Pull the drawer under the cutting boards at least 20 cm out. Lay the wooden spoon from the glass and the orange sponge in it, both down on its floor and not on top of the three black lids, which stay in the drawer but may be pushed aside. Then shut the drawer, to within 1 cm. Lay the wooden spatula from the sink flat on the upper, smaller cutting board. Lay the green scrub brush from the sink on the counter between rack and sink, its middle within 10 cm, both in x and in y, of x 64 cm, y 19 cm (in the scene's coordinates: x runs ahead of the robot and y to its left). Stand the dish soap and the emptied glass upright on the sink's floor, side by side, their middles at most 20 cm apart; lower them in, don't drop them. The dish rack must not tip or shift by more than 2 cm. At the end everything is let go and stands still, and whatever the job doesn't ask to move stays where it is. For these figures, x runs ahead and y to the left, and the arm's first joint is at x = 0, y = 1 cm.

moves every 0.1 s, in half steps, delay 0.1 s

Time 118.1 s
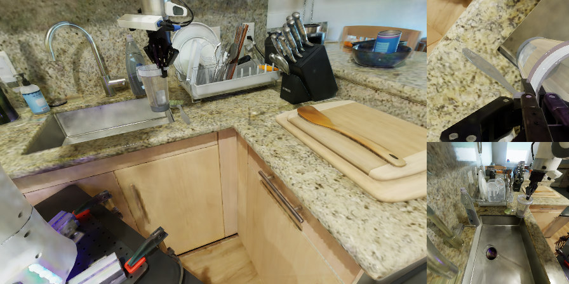C532 R449552433491600503412491547007e412445327

R431566513
R442578516
R451588520
R458592520
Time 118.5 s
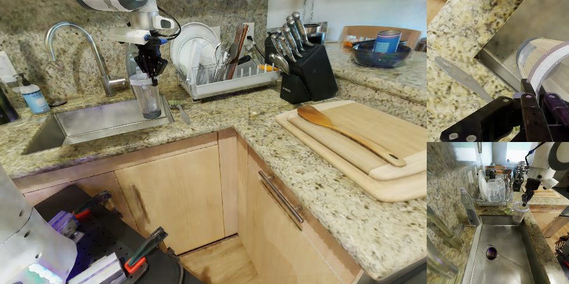C532 R440560436492600504412491547007e411446330

R468598517
R473602514
R478602511
R484604505
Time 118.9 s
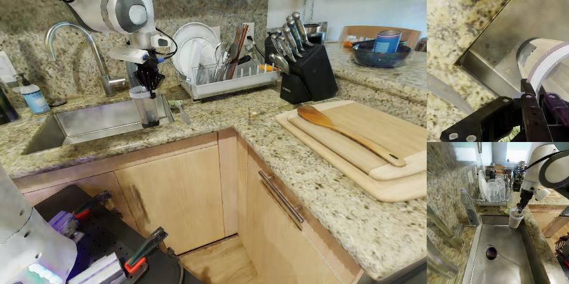C532 R434575440492600504412491547007e413450338

R488604503
R492592498
R495580496
R496568493
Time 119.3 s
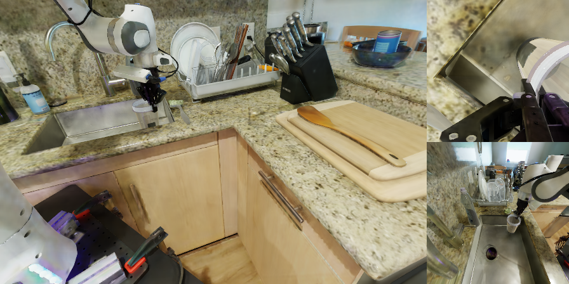C532 R433589441492600504412491547007e415455346

R496556493
R498548492
R498540492
R499536494
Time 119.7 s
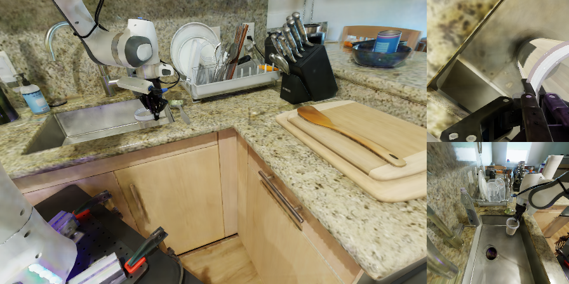C532 R433597441492600504412491548007e416458350

R499526494
R499516494
R499508494
R500504496
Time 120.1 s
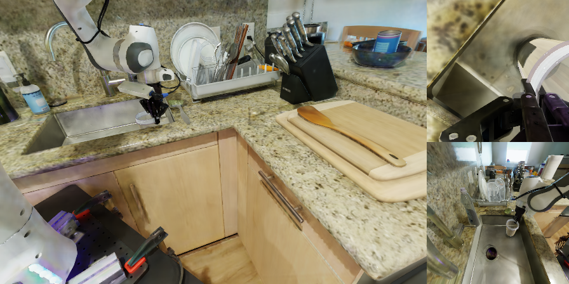C532 R433599441492600504413491548007e417459351

R499504494
R500504493
R499504491499502498526
R501502490499502498526
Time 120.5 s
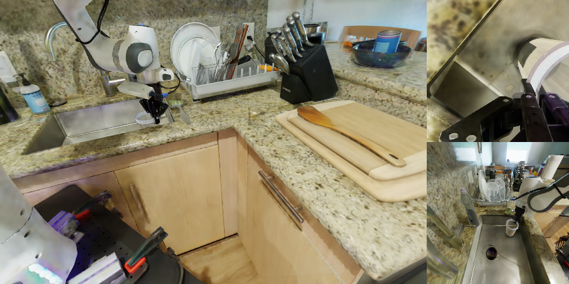C532 R433599442492600504412491547007e416459352

R501498490500502500525
R502492492500500500516
R502472492500500500507
R503454493
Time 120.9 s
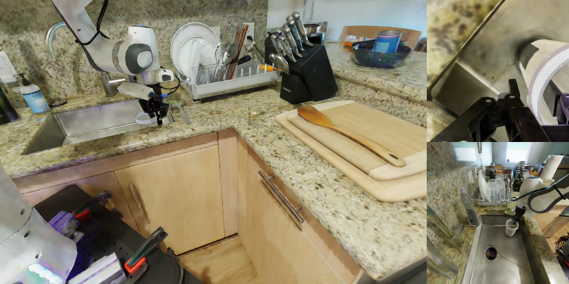C532 R433600441493600504413492548032e416459351

R504432491
R503416486
R500430481
R499452479
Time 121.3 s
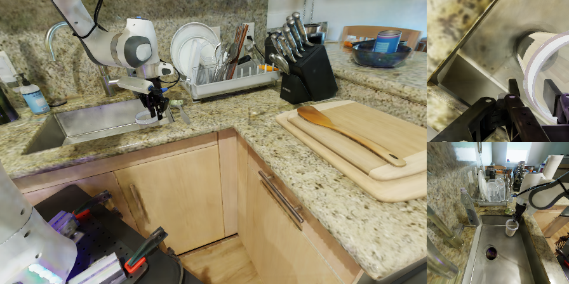C532 R434592443493600506413491548032e415456348

R497474479
R497488479
R498492480494500501500
R497490483
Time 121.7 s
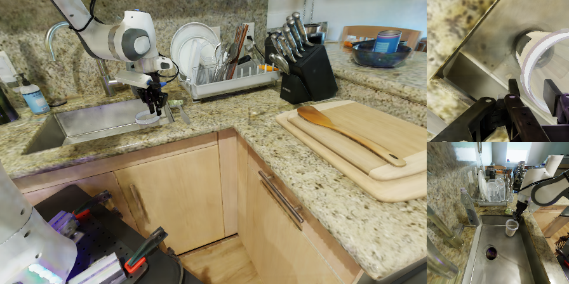C532 R434590442493600506413491548032e414455346

R499490487
R500490493
R501492495
R501496497
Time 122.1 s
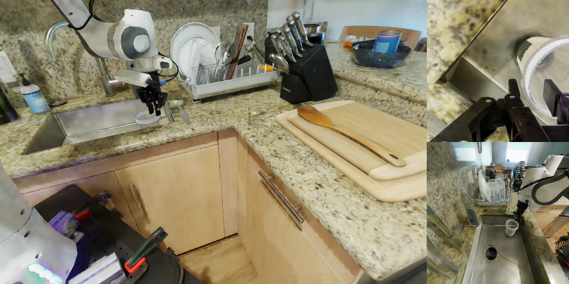C532 R433588440493600504413492548032e414454345

hold
hold
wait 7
R488480519
R472458535
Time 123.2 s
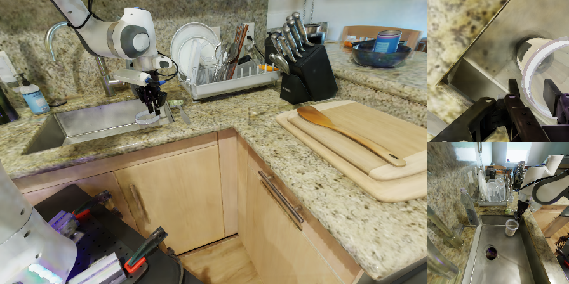C532 R433588440493600504413492548032e414454345

R451428559
R434406577
R426392591511498496500
R426388595520498490500
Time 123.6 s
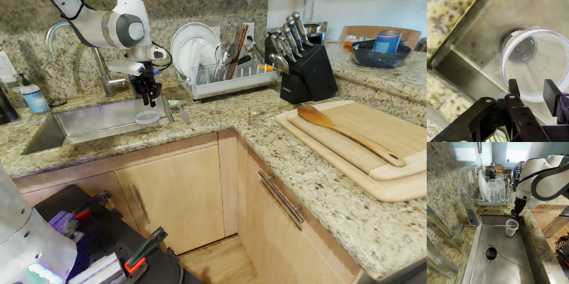C532 R426577449494600506413492548032e411452343

R428392594529498483508
R431394595536498479508
R434396600544496476512
R436396603547496474505
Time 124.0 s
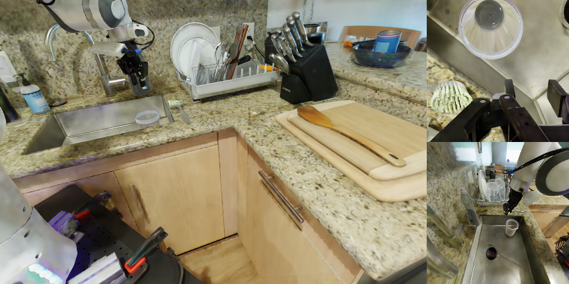C532 R416561463504597522411493546041e407450340

R440396603548496476510
R445396603548498476506
R447394603548498476511
R447394606547496474506
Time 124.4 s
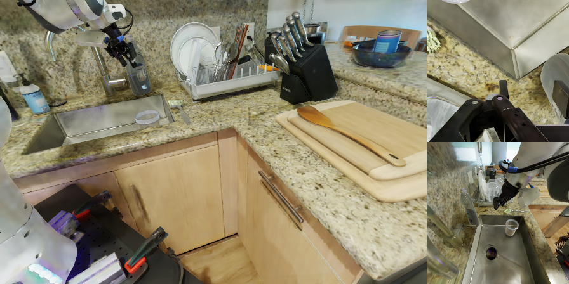C532 R407545477517588545410495543052e403449338

R446394609547496474506
R444394613546496475500
R446404616545496478500
R448416619543496479500
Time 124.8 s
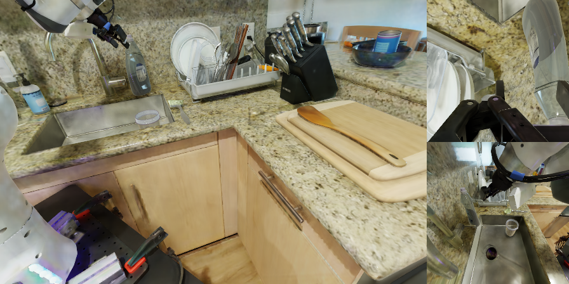C532 R400527489528571564409498541058e399450339

R462450609534496482500
R474478592523496488500
R482498576516494493500
R485506565511494496500
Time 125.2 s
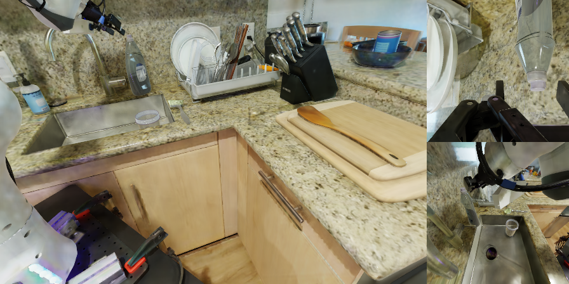C532 R397520500533559574409499541058e397452343

R487506557509494495500
R486506550509494495500
R484504547509494495500
R483504545509494495500
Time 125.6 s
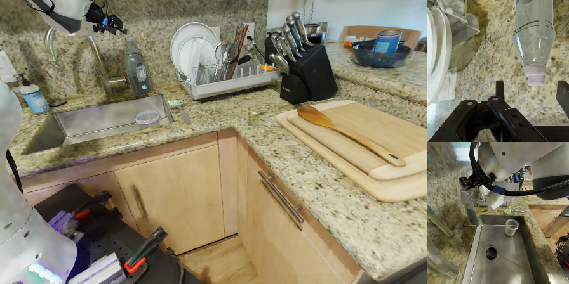C532 R398520504534556576409500541058e396454346

R482506541507494496500
R481508535505496497500
R482508529503496498500
R483508526
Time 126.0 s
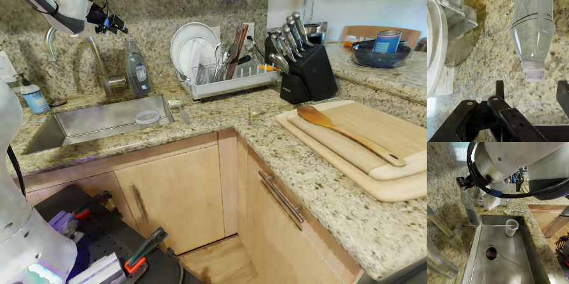C532 R397519506535554577409500541058e395455348

R484508524
R485508523
R486508520
R489508513
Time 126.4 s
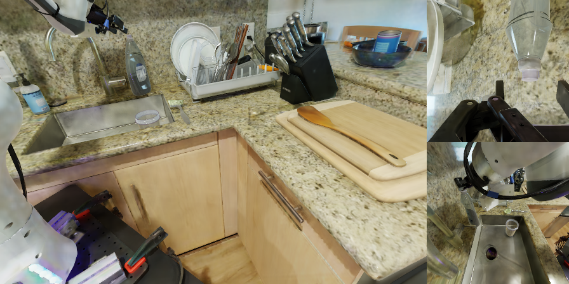C532 R396520508534553578408500540058e394457350

R495504508
hold
hold
R502496496
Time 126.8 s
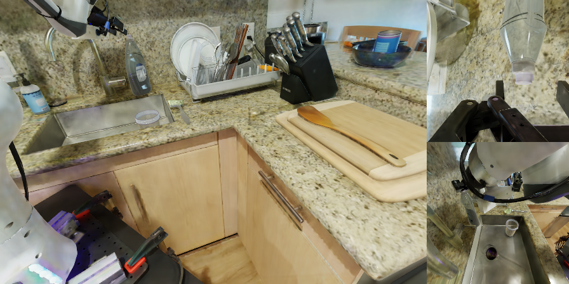C532 R395521510533553578408501539058e394458351

R502498496
R501500495
R500500496
R500500496
R500500496
R500500496
R500500496
R510514520
R519528544
R522532552
R524540567
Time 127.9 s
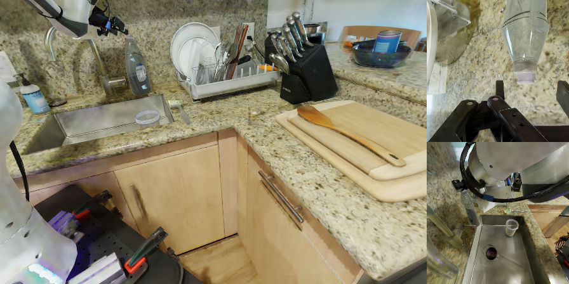C532 R397522512534552578408501540058e394460353

R523544575
R518538569
R512532560
R506522545
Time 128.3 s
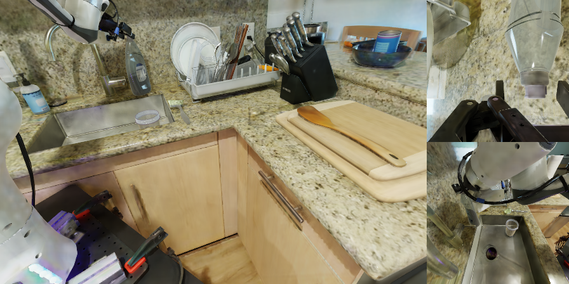C532 R400527518535552578408501540058e394464358

R502512534
R498508524
R498506520
R499506517497496502460
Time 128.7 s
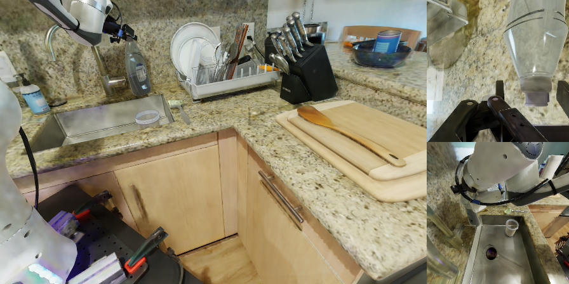C532 R401528521535551578408501540058e395468362

R499508514497496502460
R501508513497496502460
R501506509498498501460
R498494504500498500463
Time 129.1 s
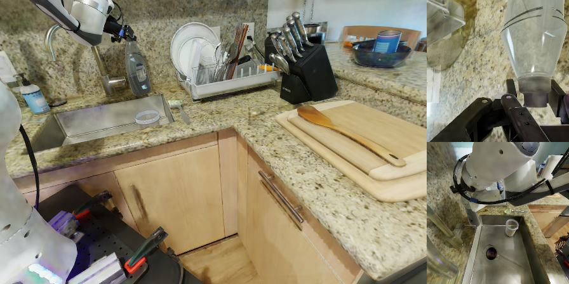C532 R401529523533553578408500539030e395468363

R496480498500500500470
R501460486500500500470
R506440475500500500470
R510436466
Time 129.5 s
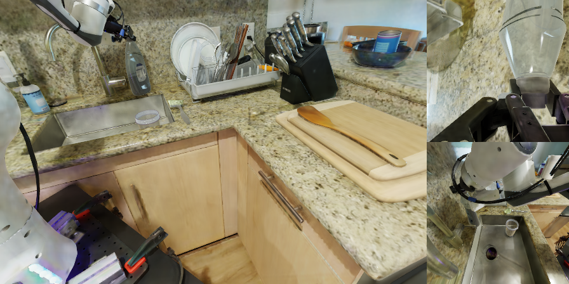C532 R401528523532554578408500538030e396468363

R512436458
R514444452
R511456447
R511462447
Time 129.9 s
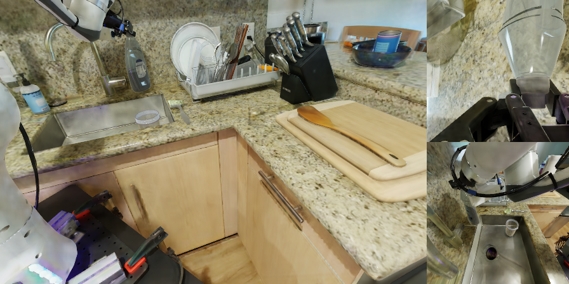C532 R402524522532553579407499538030e397467361

R509464448
R509464448
R510464450
R507464454
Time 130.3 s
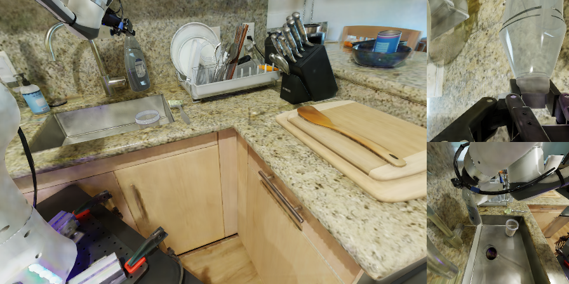C532 R403523519532554578408499538030e397464359

R506466459
R506468464
R506470466
R504470467
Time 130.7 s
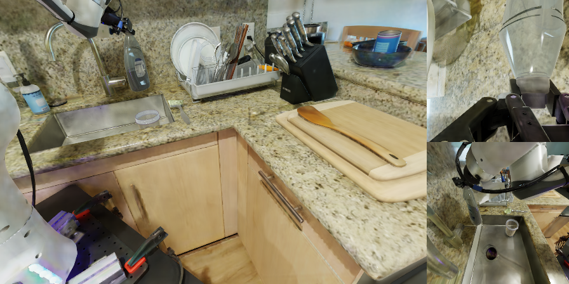C532 R403522518532554578408499538030e397463358

R505470469
R504472472
R502476476
R501486483
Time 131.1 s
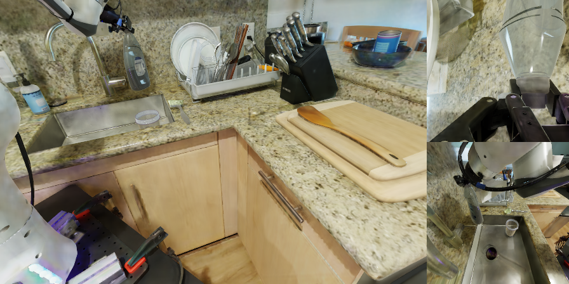C532 R403519516532553578407500538030e397461356

R499494491
hold
R500504504
R500504507
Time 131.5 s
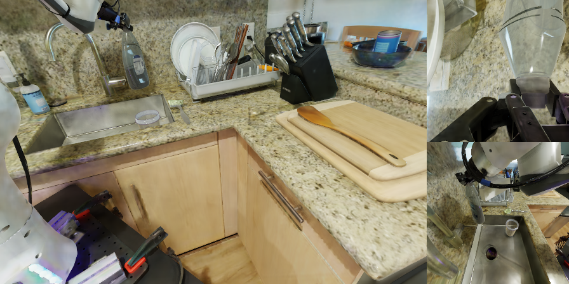C532 R403518513532554578407500538030e398459353

R502502508
R501500509
R501502509
R501502509
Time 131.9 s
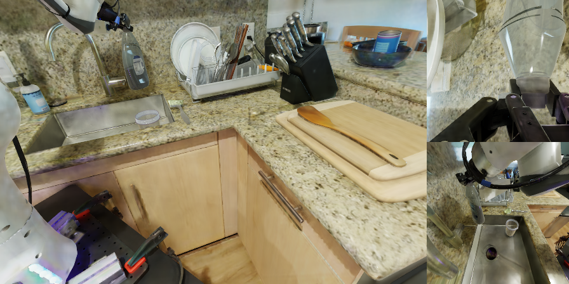C532 R403518513532553578408500538030e397459353

R501502509
R501500509
R501500509
R501498509
R500498507
R500498507
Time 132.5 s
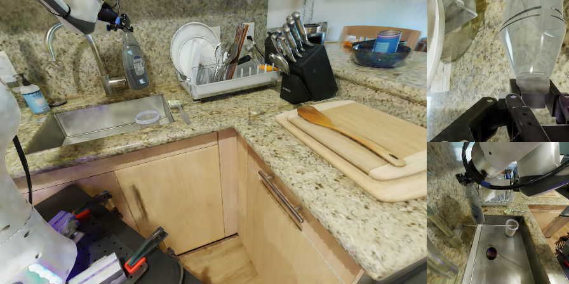C532 R403518514532553578408500538030e397459353

R500498504
hold
hold
hold
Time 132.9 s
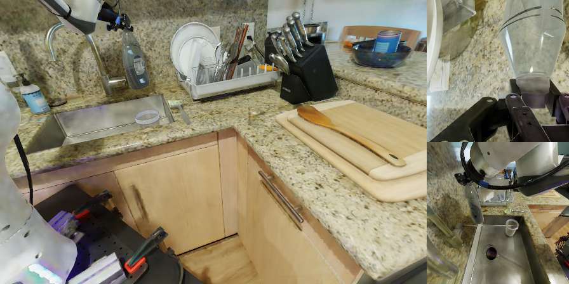C532 R403518514532553578408500538030e397460354

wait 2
R513498478
R524496458
R536510435497506499490
R543524412494508501490
R539532400493510504490
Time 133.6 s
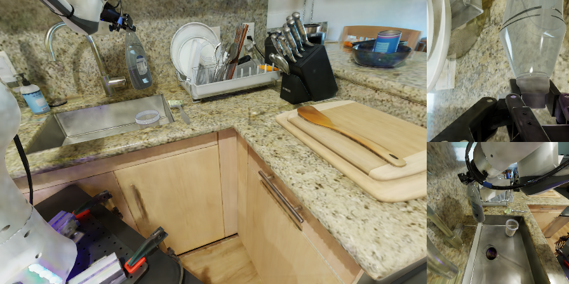C532 R407519513535552578408501540030e398459353

R527548396491512505490
R513562397490516506490
R505570402489518504490
R497578409492520502490
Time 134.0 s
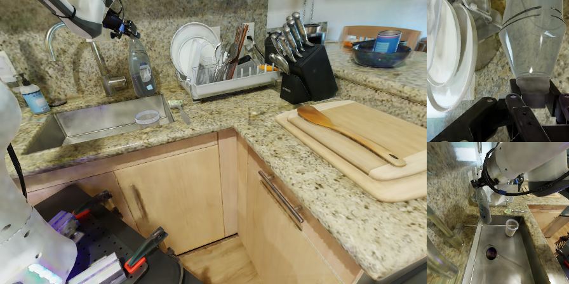C532 R413527502540555573412501547030e398455349

R494582415496520500490
R492580421497520499490
R496582426500518500490
R499584431504518500490
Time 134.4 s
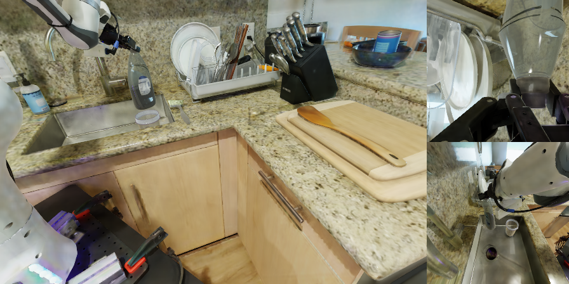C532 R412538495546556569416502555030e396455348

R503584438508516498490
R507590442506512499490
R510594446502506499490
R509582453
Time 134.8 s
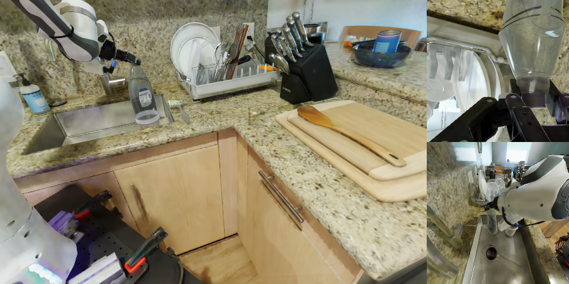C532 R412551489551553568420500560030e393456349

R510568462
R506558471
R502550476
R499546479
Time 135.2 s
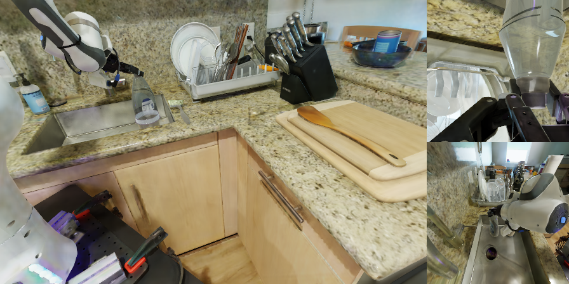C532 R413562486552552568421500561030e392458352

R498542480
R499536482
R498524485
R497514488
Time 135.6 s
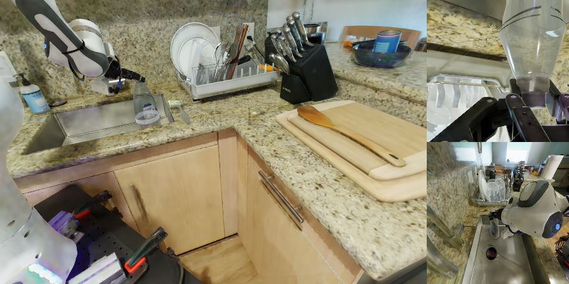C532 R414567485552553567421500561030e392460354

R496508489
R496504489
R496504489
R496504489
R498504489500500500528
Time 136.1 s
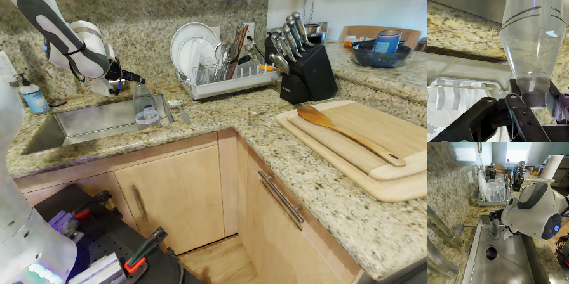C532 R413568485552553567421500561030e391460354

R500504488500502500528
R498500485500502500528
R494498482498502501521
R483486468498500501512
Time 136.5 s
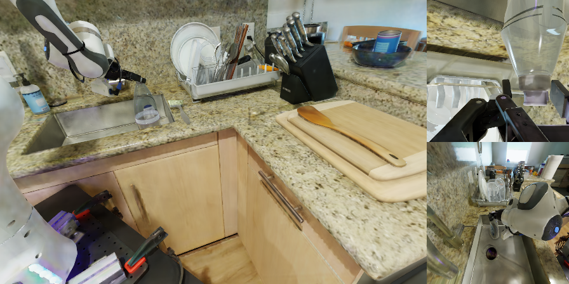C532 R413567485552551568421500561054e391460353

R478476455
R469464439
R464456428
R467444424495502503500
